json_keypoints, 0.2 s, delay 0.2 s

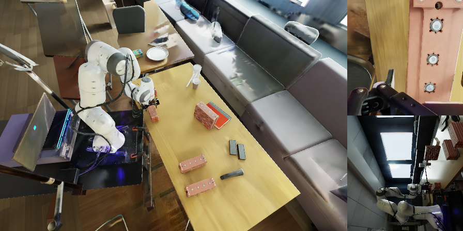R 266 296 73, -2 -2 -100, 95 30 -3, 89. Camera 379 -481 1173, 6 53 -84, 100 -10 1
{"arm": {"points": [268.5, 298.8, 192.8, 213.6, 279.8, 74.4, 317.6, 312.6, 71.2]}}

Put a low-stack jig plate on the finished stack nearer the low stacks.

{"arm": {"points": [268.2, 300.4, 190.6, 215.0, 284.4, 71.1, 319.4, 316.3, 70.2]}}
